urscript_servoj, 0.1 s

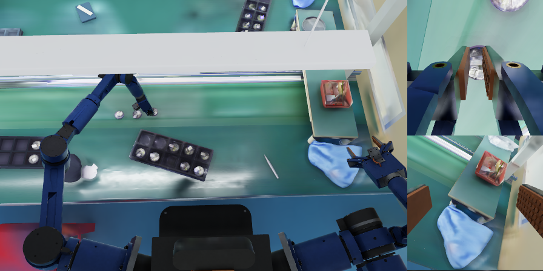R joints 85 -89 -152 76 116 -35, 324 -506 358, 80 3 -60, 30 -89 35, 75. L joints 7 70 -31 71 -71 43, 618 246 40, 6 -9 -99, 91 42 1, 12. Camera -14 21 1295, 38 -1 -93, -2 -100 0
servoj([1.4833, -1.5468, -2.6549, 1.3236, 2.0313, -0.6079]) # right
rq_move(0) # right
servoj([0.1161, 1.2284, -0.5424, 1.2440, -1.2441, 0.7589]) # left
rq_move(213) # left

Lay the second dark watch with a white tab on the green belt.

servoj([0.1278, 1.2510, -0.5092, 1.2424, -1.2421, 0.7731]) # left
rq_move(255) # left
